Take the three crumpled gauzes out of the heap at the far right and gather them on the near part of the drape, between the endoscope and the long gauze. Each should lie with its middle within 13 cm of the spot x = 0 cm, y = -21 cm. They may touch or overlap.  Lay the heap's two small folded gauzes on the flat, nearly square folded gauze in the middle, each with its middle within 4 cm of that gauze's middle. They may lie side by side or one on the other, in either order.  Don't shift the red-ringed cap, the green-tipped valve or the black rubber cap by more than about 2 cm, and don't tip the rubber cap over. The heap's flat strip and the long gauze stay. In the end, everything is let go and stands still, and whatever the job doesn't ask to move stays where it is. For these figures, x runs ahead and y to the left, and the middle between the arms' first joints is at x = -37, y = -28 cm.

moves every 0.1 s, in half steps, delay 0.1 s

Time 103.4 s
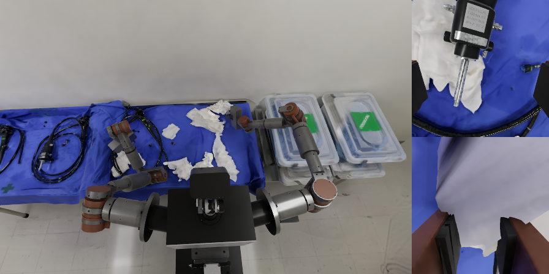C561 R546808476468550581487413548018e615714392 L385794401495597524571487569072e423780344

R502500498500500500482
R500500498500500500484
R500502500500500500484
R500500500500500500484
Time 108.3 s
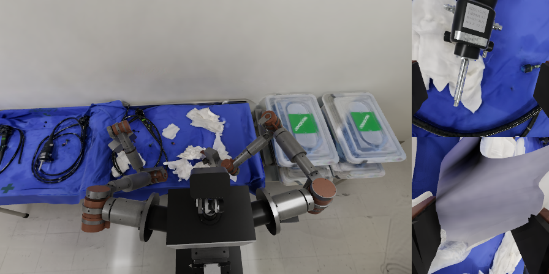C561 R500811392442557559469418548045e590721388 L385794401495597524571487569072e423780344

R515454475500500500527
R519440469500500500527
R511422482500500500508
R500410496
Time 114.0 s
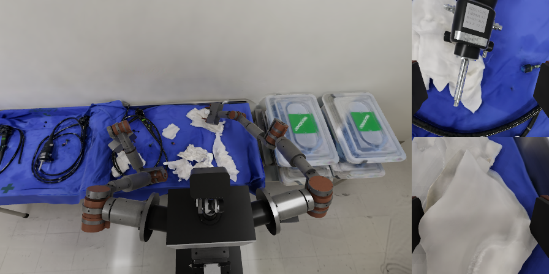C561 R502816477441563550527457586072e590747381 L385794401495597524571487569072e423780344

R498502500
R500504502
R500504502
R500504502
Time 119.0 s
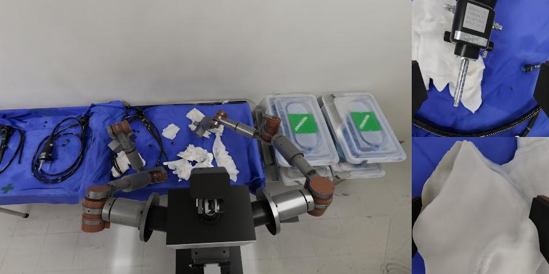C561 R487818445463582544558484579068e582737382 L385794401495597524571487569072e423780344

R483498475500522498500e466494488
R483492479504522500500e468492489
R485490483504524502500e470494489
R485486485506522504500e470494489
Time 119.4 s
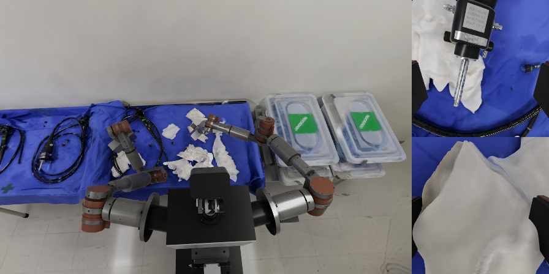C561 R484817440472582551572483567068e575736379 L385794401495597524571487569072e423780344

R486486489506520504500e474494489
R486484491506518504500e474494489
R486484491508516504500e478496489
R490486496508514504500e482496491
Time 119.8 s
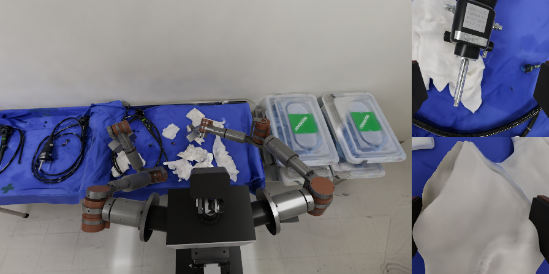C561 R482814439478578558582482555068e571735377 L385794401495597524571487569072e423780344

R490488496504510504500e486496493
R492490496504506504500e490498496
R496494498e496498498
Re496500498
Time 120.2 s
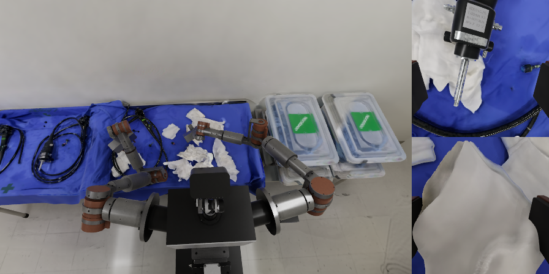C561 R480812438479576562585483550068e568734376 L385794401495597524571487569072e423780344

hold
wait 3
R498522500500502500500e488512489
R498566502e477532475
R500574498e479536473
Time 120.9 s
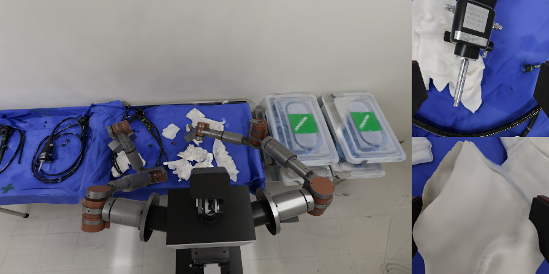C561 R480817439480575562586483549068e567736375 L385794401495597524571487569072e423780344

R502540494e491520486
R502510496
hold
hold
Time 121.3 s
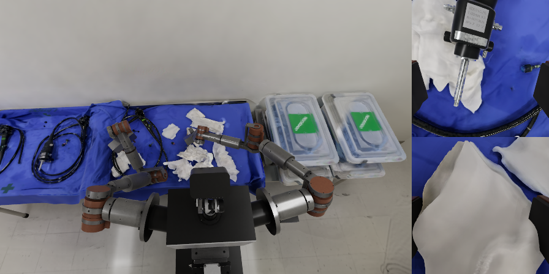C561 R481822438480576562586482549068e565739372 L385794401495597524571487569072e423780344

hold
R500500500500500500514
hold
R500492500
R500484500
R500472500
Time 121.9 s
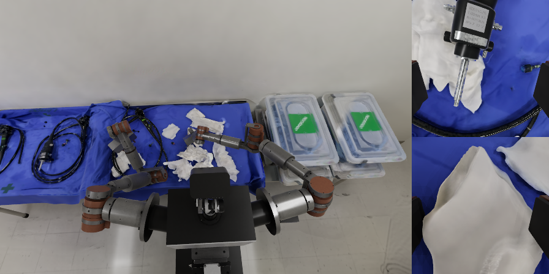C561 R480821437480576562585483549072e566739373 L385794401495597524571487569072e423780344

R502458502
R500440502e517486517
R500428502e517482517
R498456502
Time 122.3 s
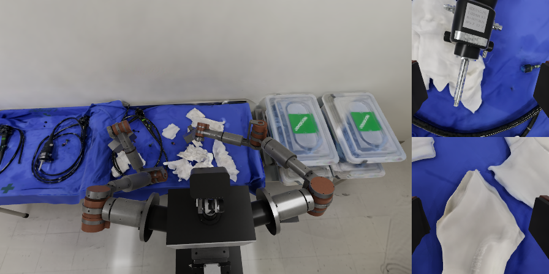C561 R480809437480576562585483549072e568736376 L385794401495597524571487569072e423780344

R498490504
hold
hold
hold
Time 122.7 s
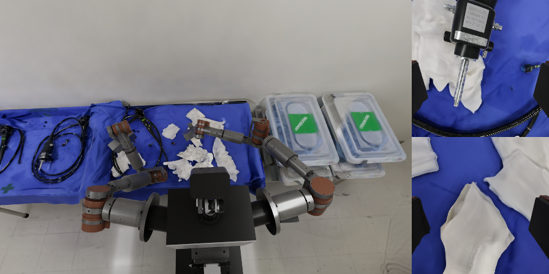C561 R480807438480576562585483549072e570734377 L385794401495597524571487569072e423780344

hold
R502494502e504498502
R508482510504500500500e514490511
R515466519508498502500e527480521
R525452525510496504500e545470532
R539442532512496505500e558460537
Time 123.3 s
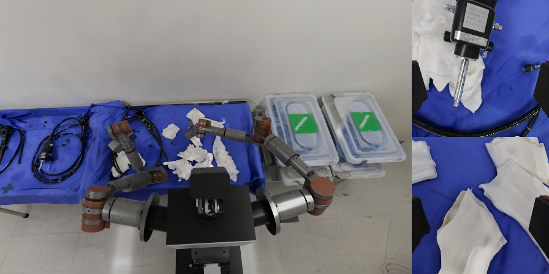C561 R483801441477573565585482550072e575730381 L385794401495597524571487569072e423780344

R549436530514496505500e566452539
R563434523512494505500e578442540
R577440513510494502500e586434536
R592446506508496500500e591428530
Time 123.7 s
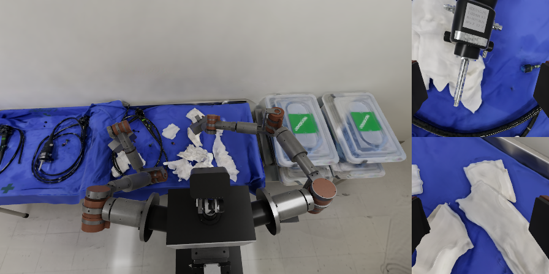C561 R495788445472566570583481552072e591719388 L385794401495597524571487569072e423780344

R604454495506498498500e597426522
R619462483e602424513
R627472470498498496500e606422503
R636482462496500496500e604426495
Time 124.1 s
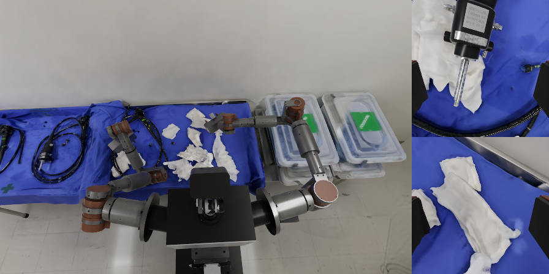C561 R520781440472566570582479553072e612703391 L385794401495597524571487569072e423780344

R636490452494504496500e601432485
R637494442490506496500e597438478
R629498438490506498500e591446474
R615500435490506498500e581454472
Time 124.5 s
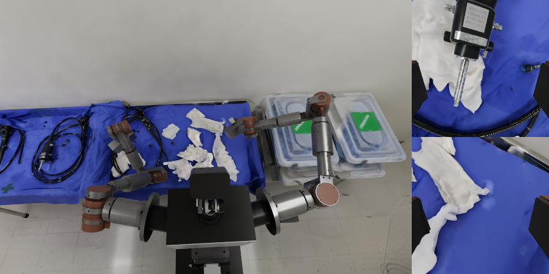C561 R548780427476571566583480552072e632690388 L385794401495597524571487569072e423780344

R597502438490508498500e565464471
R576502447492506500500e553472474
R558502461494504500500e541480480
R533500477e523490487
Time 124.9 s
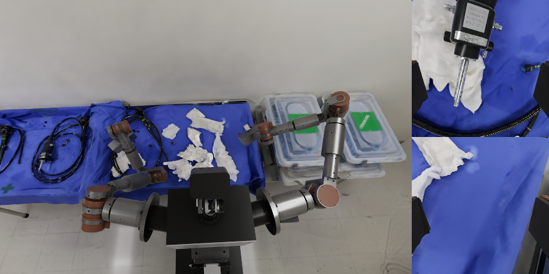C561 R566781416480575563585482549072e644684383 L385794401495597524571487569072e423780344

R512500491e508496494
hold
hold
hold
